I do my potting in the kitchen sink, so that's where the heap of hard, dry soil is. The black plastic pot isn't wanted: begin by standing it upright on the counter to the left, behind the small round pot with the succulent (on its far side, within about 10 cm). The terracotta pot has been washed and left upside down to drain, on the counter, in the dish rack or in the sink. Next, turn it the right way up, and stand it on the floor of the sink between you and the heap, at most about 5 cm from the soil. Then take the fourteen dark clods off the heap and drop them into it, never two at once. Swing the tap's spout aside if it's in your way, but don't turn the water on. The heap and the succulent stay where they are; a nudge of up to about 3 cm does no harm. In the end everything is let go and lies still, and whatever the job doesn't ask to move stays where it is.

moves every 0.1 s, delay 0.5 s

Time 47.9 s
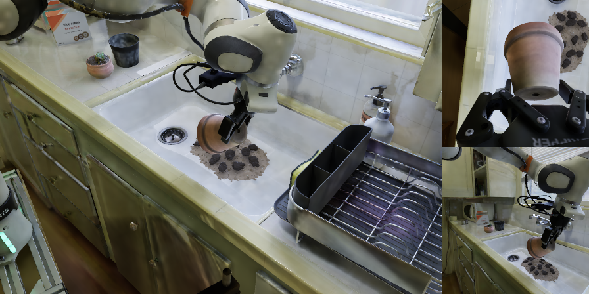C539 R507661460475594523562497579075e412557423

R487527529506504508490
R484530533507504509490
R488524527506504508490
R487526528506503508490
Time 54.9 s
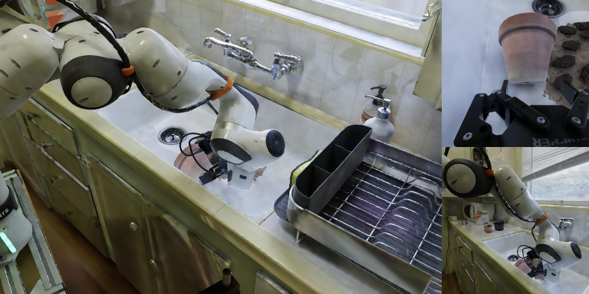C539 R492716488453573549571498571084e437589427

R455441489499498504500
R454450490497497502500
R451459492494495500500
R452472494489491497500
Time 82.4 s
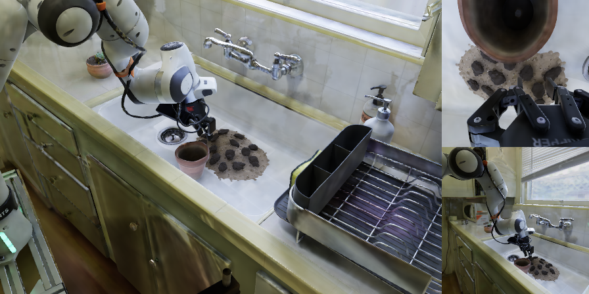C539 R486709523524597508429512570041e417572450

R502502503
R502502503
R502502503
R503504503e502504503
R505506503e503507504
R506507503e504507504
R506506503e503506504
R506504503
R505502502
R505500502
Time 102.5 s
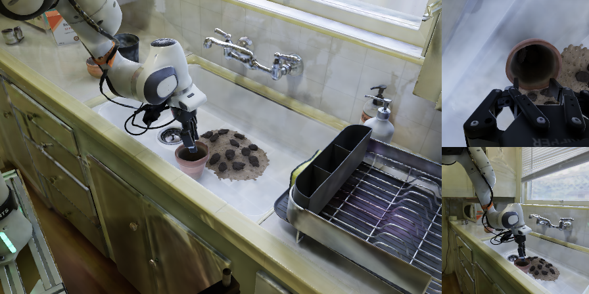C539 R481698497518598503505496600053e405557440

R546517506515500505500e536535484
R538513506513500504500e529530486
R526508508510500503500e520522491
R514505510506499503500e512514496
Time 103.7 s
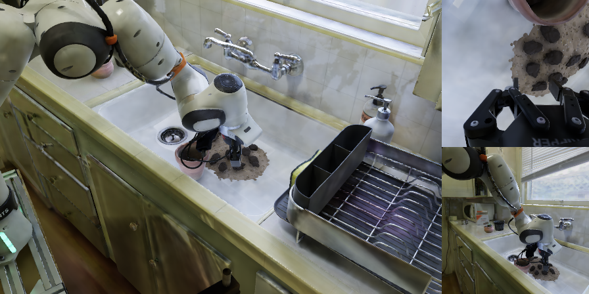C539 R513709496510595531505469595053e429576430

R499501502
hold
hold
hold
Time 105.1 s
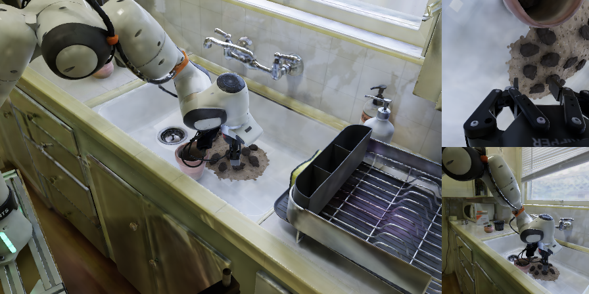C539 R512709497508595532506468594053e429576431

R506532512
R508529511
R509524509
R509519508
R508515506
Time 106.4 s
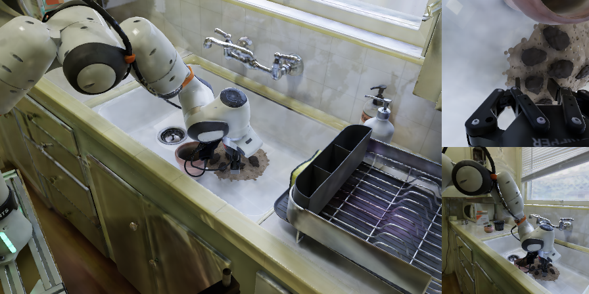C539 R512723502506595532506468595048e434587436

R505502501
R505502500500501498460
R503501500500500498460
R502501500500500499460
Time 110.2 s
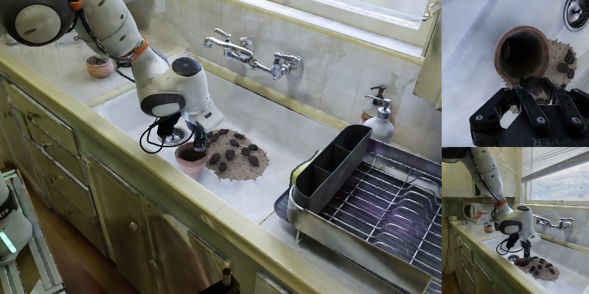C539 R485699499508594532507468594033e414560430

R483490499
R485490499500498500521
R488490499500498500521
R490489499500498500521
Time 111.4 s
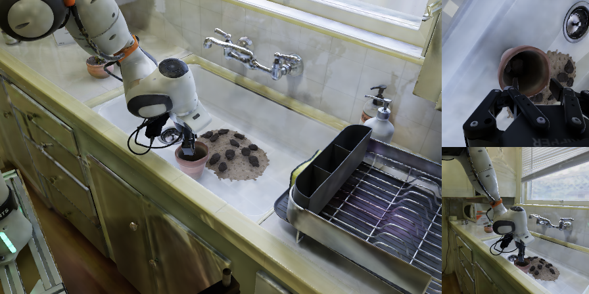C539 R478699499508594532507467594054e411557429

R501502501
R501502501
R502502501
R502502501
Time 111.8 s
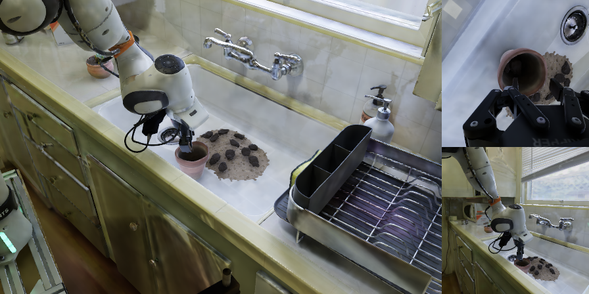C539 R476697498508594532505468594054e409556429

R503502501
R502502501
R502502501
R503502501
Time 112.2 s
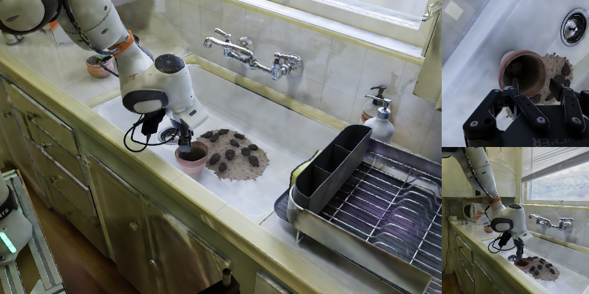C539 R475697498508595532505468595054e409556429

R504502502e504503501
R509501507501501501500e507505502
R517501513502500502500e512509503
R526501520502500504500e519515505
R535503526503500505500e525521507
R543505531503500506500e531528510
R550509533502499506500e536534513
R555513532501499506500e539541515
R559517529500500506500e540546518
R562520525498500507500e540552520
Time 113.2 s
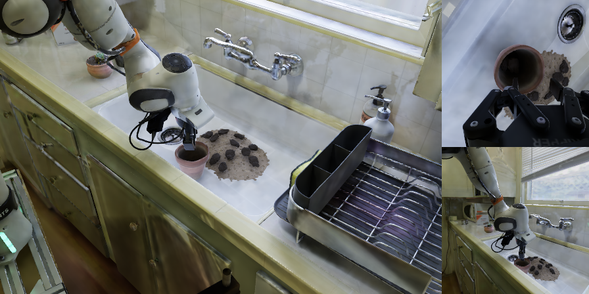C539 R481696501505594534507466594054e412558430

R562523520497500507500e538556522
R562525515495500506500e536560523
R559528510493500505500e533562524
R555529505491500504500e529564524
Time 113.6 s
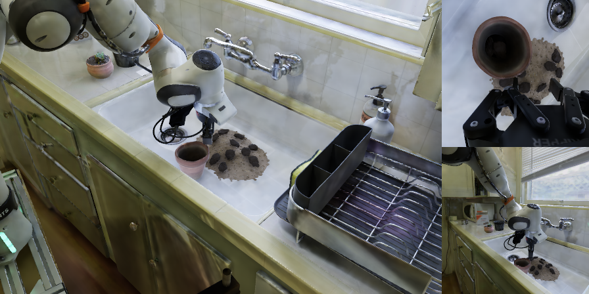C539 R492696508499593536507464593054e419564431

R550529501490500503500e524564524
R545528498489500502500e520564524
R539526496489500502500e516562523
R534524495488500501500e512559521
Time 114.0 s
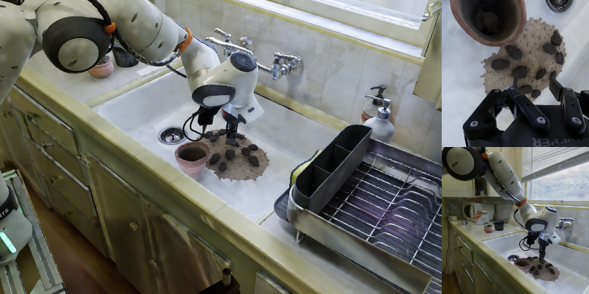C539 R508700511492593535509466594054e428577435

R529521495488500500500e509554519
R524518496489500499500e506548517
R519515497491501499500e504540515
R514512499493501498500e502531512
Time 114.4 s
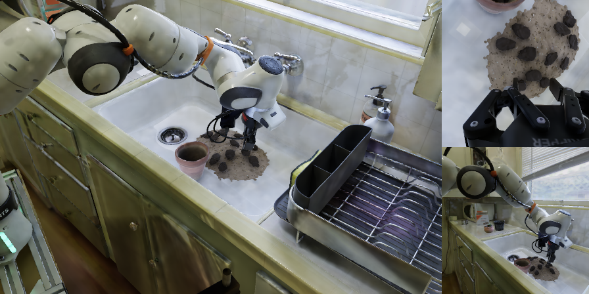C539 R521706509486595528508473596054e435591440

R511509500494502498500e501523509
R508507500495502498500
R506505500495502498500
R505505500495502498500
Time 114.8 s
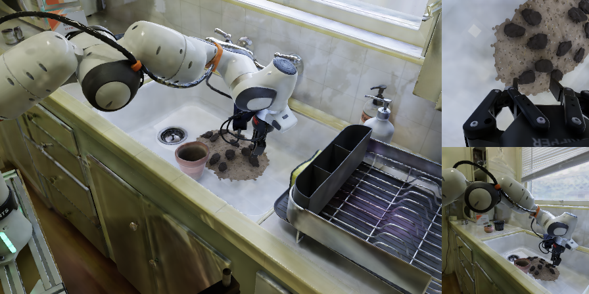C539 R527710507483597520507481598054e437603443

R504505500495502498500
R503505500496501499500
R502504500
R502502500
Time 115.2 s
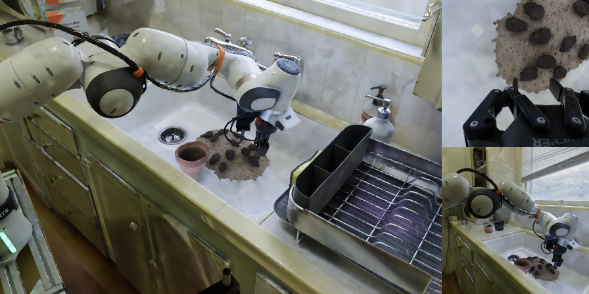C539 R529712507483597518507483598054e438608445

R502500499
hold
hold
hold
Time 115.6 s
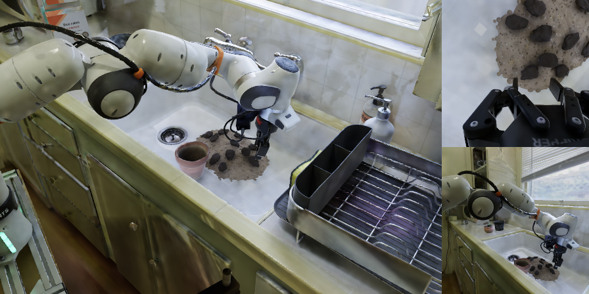C539 R530713507485598515507486599054e438610446

hold
hold
hold
R496511502500507501500
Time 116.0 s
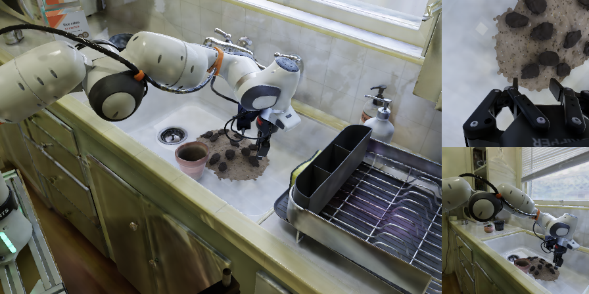C539 R530713507485598514508487599054e438611446

R494519505499512502500
R493524506499514502500
R495525507499511501500
R498522508500507499500
R500518508501504498500
R502514508502502498500
R503512507502502498500
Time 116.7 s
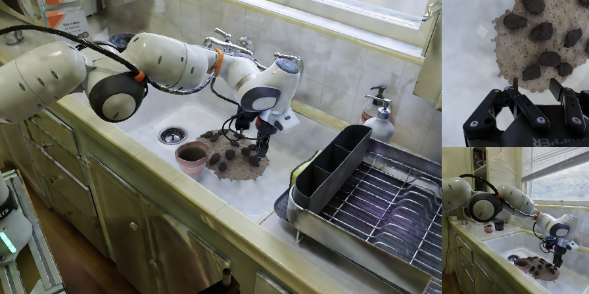C539 R529716507484598513516490598054e438613447

R504511506502502498500
R504511507502502498500
R504509507502502498500
R504508507502502498500
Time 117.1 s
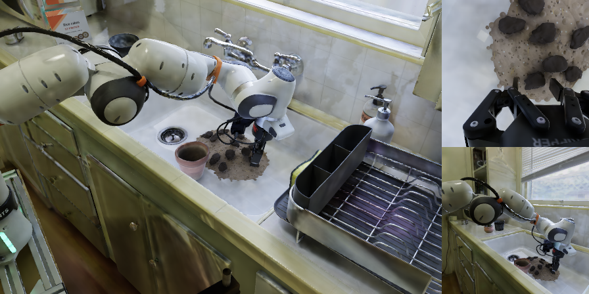C539 R527722507483598512520491598054e438615448

R505505507502501498500
R505504506502501498500
R505502506502501498500
R505502506502501498500
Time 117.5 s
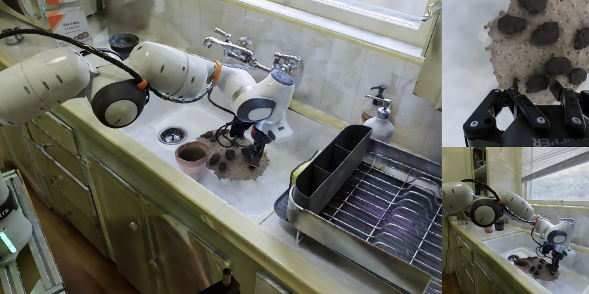C539 R526725508483598512521491597054e438617448

R504501505502501498460
R504501505502501498460
R503501505502501498460
R502501503502501499460
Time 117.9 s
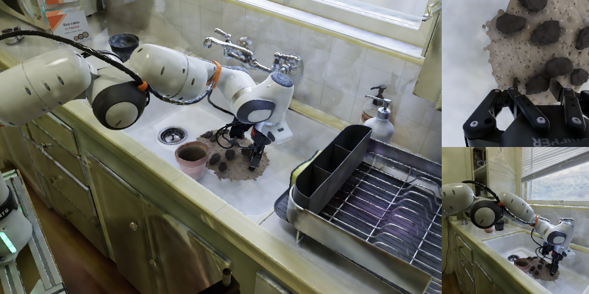C539 R526726508483598512521491597054e438618448

R501501502501501499462
R501501502501500499462
R500501502501500499462
R500501502
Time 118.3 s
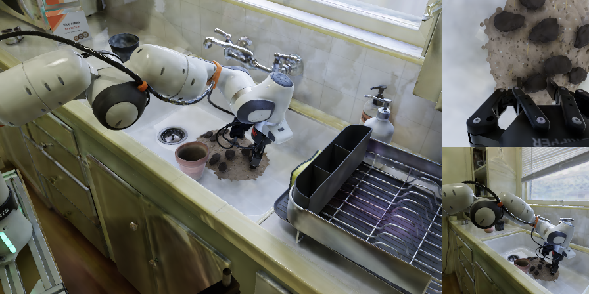C539 R527726509484598513521490597041e438618448

R500501502
R499502501
R496501499
R496501499
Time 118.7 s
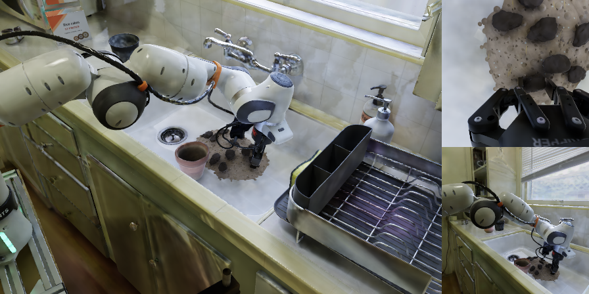C539 R528726509485598514522490597038e438618448

R496501499
R496501499
R496501499
R499486497
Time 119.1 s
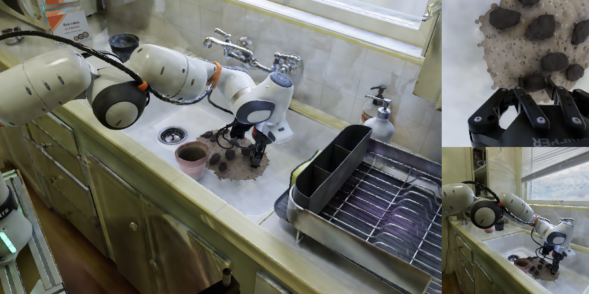C539 R528726509486598515522489597038e438617448

R501470495
R485458492
R466450487
R448446483499499503490
R435444478498499504490
R443457478498499504490
R438459477498499504490
R436459479498499504490
R432455480499499503490
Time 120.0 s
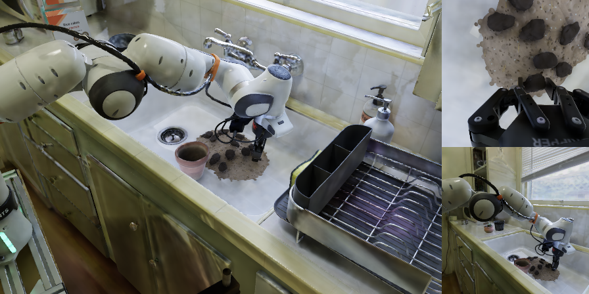C539 R528718511489598516522487597038e436609448

R429450481499499503490
R444459484
R445473484
R446488485
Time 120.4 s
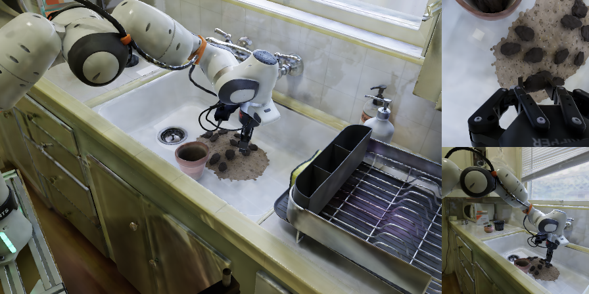C539 R516707508488598515522488597038e431588445

R446497486
R456498489
R461496491
R466493492
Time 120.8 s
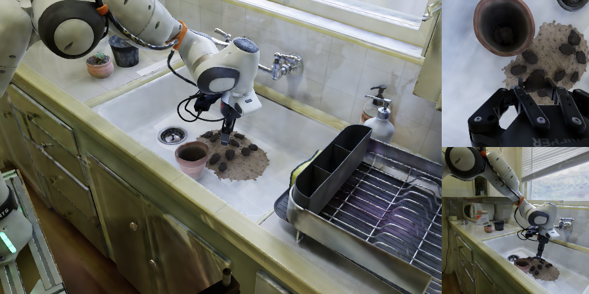C539 R502697504487598515522488597038e422573442

R469492494
R471491495
R475491496
R477491497
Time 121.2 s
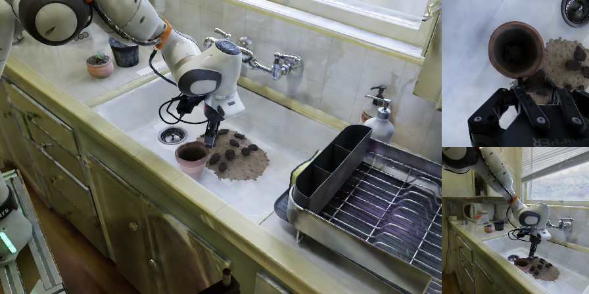C539 R490698501486598514522489597038e417566440

R479491498
R481491499
R481491499
R483491500
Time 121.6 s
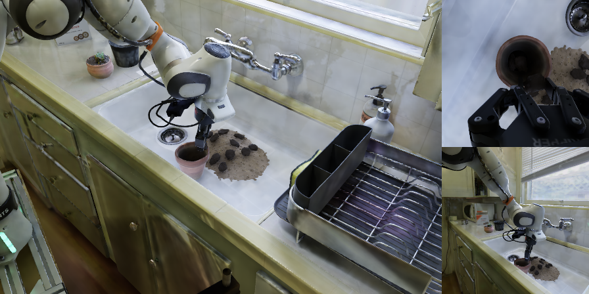C539 R483699499486598514523489597038e414563439

R486491500500499501519
R488490501500499501518
R490490501500498501518
R490490502500498501513
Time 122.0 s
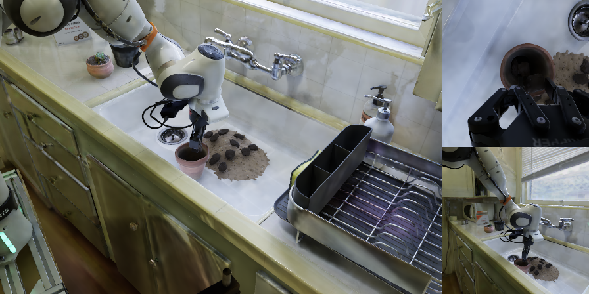C539 R480700498486598514523489597038e413561439

R491490502
R491491502
R492492501
R494494499
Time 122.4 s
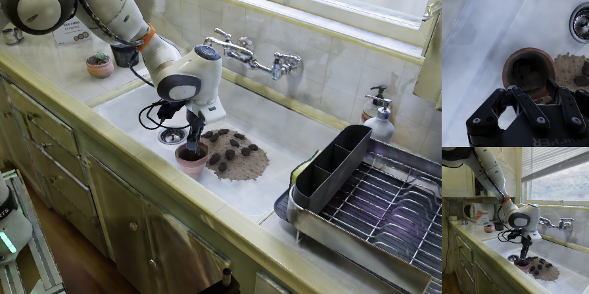C539 R479700498486598514523489597048e412561438

R497496497
R498498496
R500500497
hold
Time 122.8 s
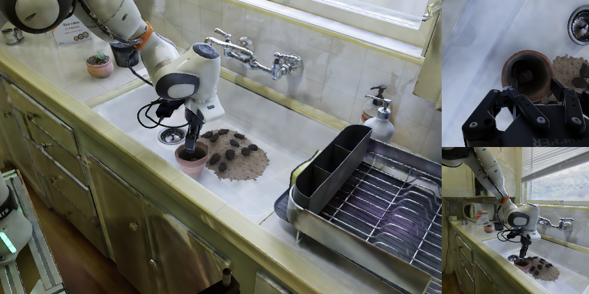C539 R477699499486598515522489597057e411560438

hold
hold
R501501501
R502501501
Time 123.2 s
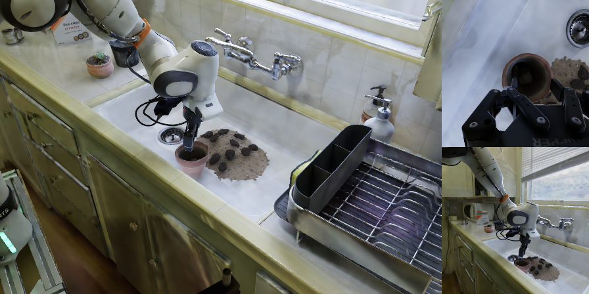C539 R476697498485598515522489597057e410559437

R502501501
R502501501
R502501501
R502501501
R502501506499502499500
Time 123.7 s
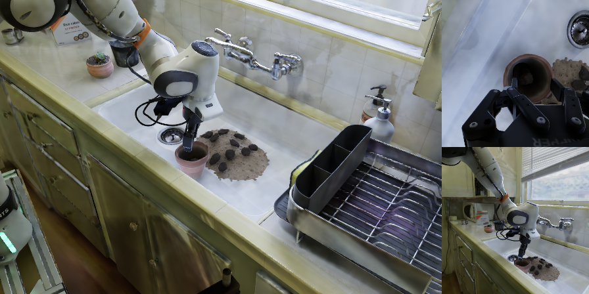C539 R476697498485598514522489597057e410559437

R503501511498504498500
R505502526496508494500
R507503539493512491500
R509504550492515488500
R511506554491517487500
R512507546493514489500
R513511544493515488500
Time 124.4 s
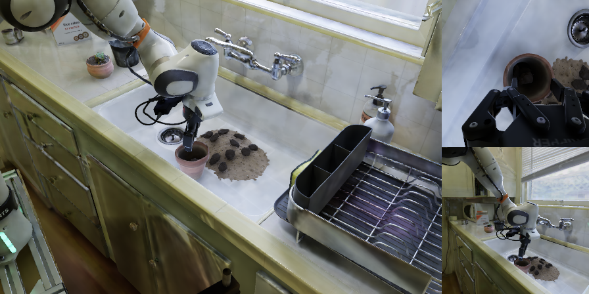C539 R476697499486598513523490597057e409559438

R515515543493516487500
R514515537494514489500
R510520540493514489500
R507524541492514488500
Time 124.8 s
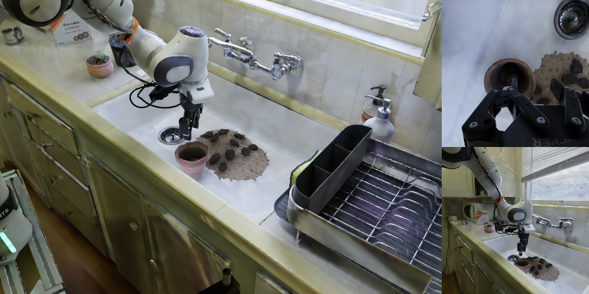C539 R476696513498600504536497593057e407561446

R506523535493513490500
R505525538492513490500
R507525538492513490500
R509523536493512490500
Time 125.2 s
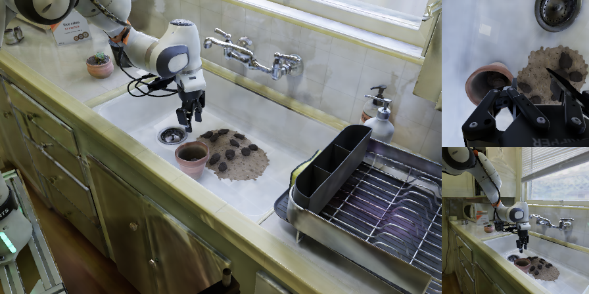C539 R478698522507600497547499588057e406565455

R512521534494509491500
R514518530495507492500
R516515526496505494500
R515512523497504495500
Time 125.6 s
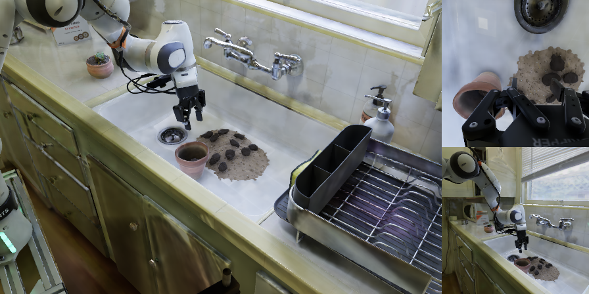C539 R477704532515598489558501581057e404573465

R513510520498503496500
R510508517498503496500
R508507515498502497500
R507506514499501497500
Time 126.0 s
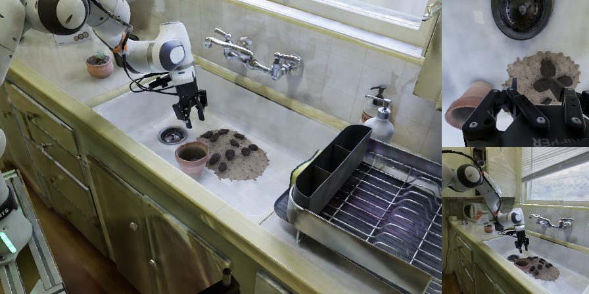C539 R479709540520596481566501575057e403582474

R507506514
R507506513
R505505511
R503505509
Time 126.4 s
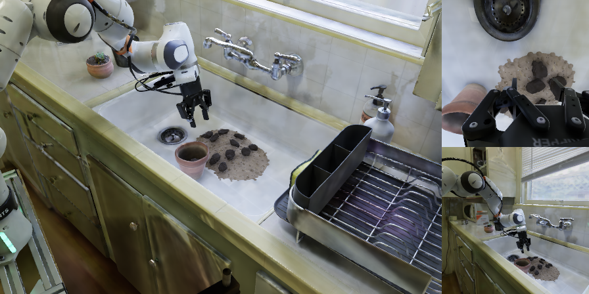C539 R482711544522595479569500573057e403588477

R502504508
R501504506
R500504506
R499504505
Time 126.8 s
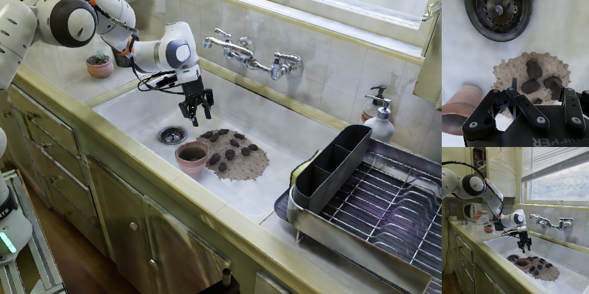C539 R484712546523595478569500572057e404591478

R498503504
R498501503
hold
hold
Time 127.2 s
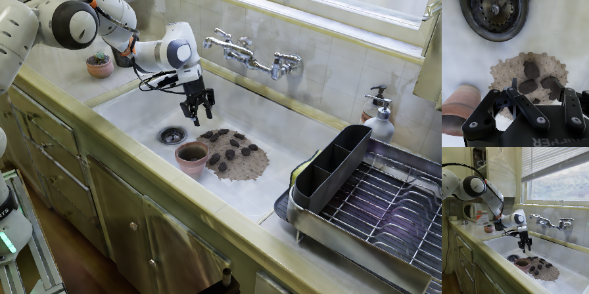C539 R485712547524595478569500573057e404593479

hold
hold
hold
hold
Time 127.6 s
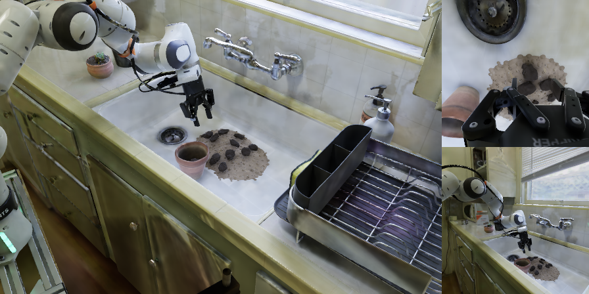C539 R485713549525594478569499573057e404594480

hold
R503511497498494502500
R506521496497489503500
R508527496496486504500
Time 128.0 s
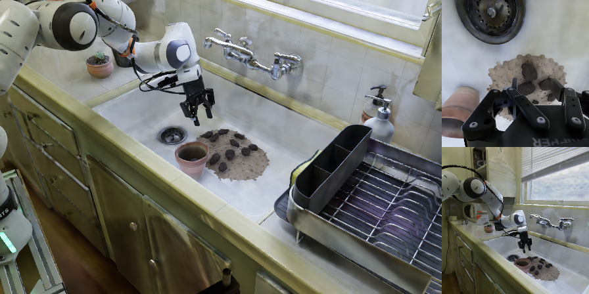C539 R485713549524594478569499572057e404595480

R509523498497489503500
R509521501499493501500
R509517502501495500500
R508515503502496500500
R508514503502497500500
R508513503502497500500
